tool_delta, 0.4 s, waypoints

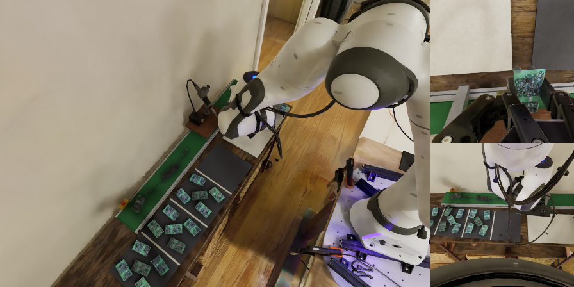R 64 876 587, -16 98 12, -63 0 -78, 33. Camera 993, 0 86 51, 100 0 0

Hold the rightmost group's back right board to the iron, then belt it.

R485497504499499497467
